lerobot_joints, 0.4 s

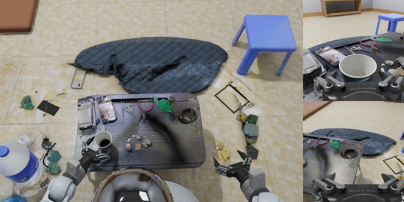R joints -120 74 72 135 20 -32 -36, 296 -335 450, 78 20 -59, 25 -97 0, 102. L joints 95 -56 -23 -109 -21 6 13, 417 171 321, 79 -46 -41, -50 -87 0, 95. Camera -40 -24 1542, 47 -2 -88, -4 -100 0
{"right_j1.pos": -120.2, "right_j2.pos": 74.5, "right_j3.pos": 71.7, "right_j4.pos": 135.3, "right_j5.pos": 20.4, "right_j6.pos": -31.8, "right_j7.pos": -35.9, "right_grip.pos": 100, "left_j1.pos": 94.5, "left_j2.pos": -55.6, "left_j3.pos": -23.1, "left_j4.pos": -109.0, "left_j5.pos": -21.3, "left_j6.pos": 6.4, "left_j7.pos": 12.6, "left_grip.pos": 93}

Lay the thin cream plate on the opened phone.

{"right_j1.pos": -120.2, "right_j2.pos": 74.5, "right_j3.pos": 71.7, "right_j4.pos": 135.3, "right_j5.pos": 20.4, "right_j6.pos": -31.8, "right_j7.pos": -35.9, "right_grip.pos": 100, "left_j1.pos": 95.6, "left_j2.pos": -51.8, "left_j3.pos": -28.0, "left_j4.pos": -121.5, "left_j5.pos": -25.9, "left_j6.pos": 23.1, "left_j7.pos": 10.3, "left_grip.pos": 60}
